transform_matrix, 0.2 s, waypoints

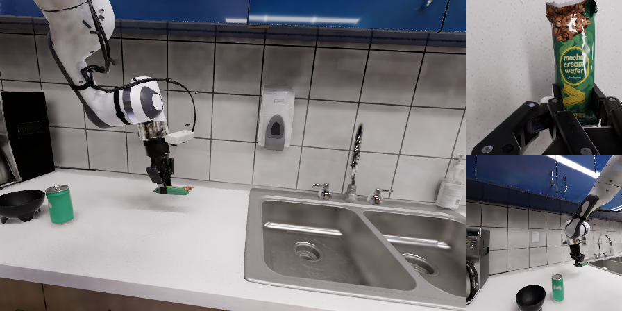R 593 -56 87, -1 -21 -98, -100 5 0, 33. Camera -77 -346 382, 97 11 -24, 13 -99 6
matrix: -0.045 -0.999 -0.015 0.593 -0.976 0.047 -0.214 -0.056 0.214 0.005 -0.977 0.087; gripper: 0.033

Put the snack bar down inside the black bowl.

matrix: -0.043 -0.999 -0.017 0.592 -0.978 0.046 -0.206 -0.054 0.206 0.007 -0.978 0.088; gripper: 0.000
